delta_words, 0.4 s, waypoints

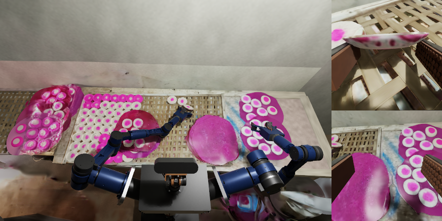R 540 998 503, -2 65 76, 100 7 -3, 75. L 177 1321 806, 51 45 73, 82 0 -57, 67. Camera 1352, 0 86 51, 100 0 0

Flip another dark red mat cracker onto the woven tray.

R tipaway 0 L right 11 up 1 away 15 tipaway 0 open 9
